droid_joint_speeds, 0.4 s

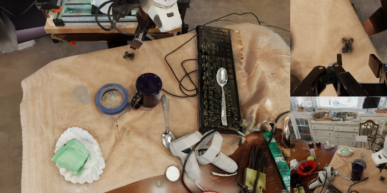R joints -11 -10 42 -159 -10 136 -40, 289 116 105, -11 -32 -94, -97 24 3, 50. Camera 777 145 641, -45 0 -89, 0 100 1

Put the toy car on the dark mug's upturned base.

[-0.05, 0.11, 0.01, -0.01, -0.15, 0.07, 0.13, 0.43]
